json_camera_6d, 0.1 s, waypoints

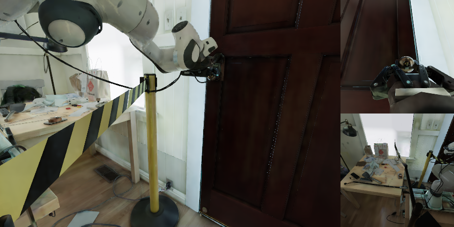R 224 -198 877, 55 38 74, -74 -19 65, 55. Camera 325, -1 -96 -28
{"arm": {"position": [0.224, -0.198, 0.877], "rotation": [-0.388, 0.905, -0.174, -0.737, -0.191, 0.649], "gripper": 0.055}}

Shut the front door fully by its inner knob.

{"arm": {"position": [0.233, -0.201, 0.894], "rotation": [-0.375, 0.912, -0.165, -0.740, -0.188, 0.645], "gripper": 0.014}}
